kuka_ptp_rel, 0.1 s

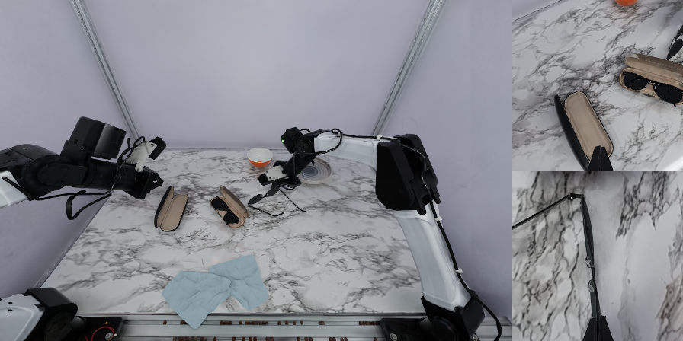R joints 30 135 114 -50 -23 -85, 426 -76 56, 6 49 -87, 86 41 29, 3. L joints -24 65 54 -37 1 4, 293 260 203, 63 -30 -72, -47 -88 -5, 0. Camera -94 0 571, 77 -1 -64, 0 -100 1

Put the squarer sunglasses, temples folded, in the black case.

R: PTP_REL {A1 -0.36, A2 -0.20, A3 1.23, A4 -1.49, A5 0.11, A6 -0.02}
R: GRIP(0.0)
